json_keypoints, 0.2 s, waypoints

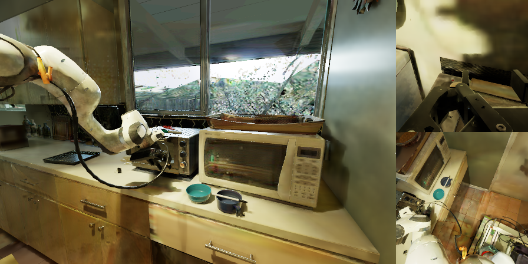R 654 -48 95, 45 -18 -88, -15 95 -28, 56. Camera 33 -602 431, 86 49 -17, 49 -87 0
{"arm": {"points": [600.2, -25.5, 200.4, 659.7, -83.6, 105.9, 648.1, -11.4, 84.8]}}

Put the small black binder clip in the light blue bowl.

{"arm": {"points": [584.1, 79.4, 193.4, 655.7, 33.8, 100.4, 641.4, 107.3, 84.8]}}
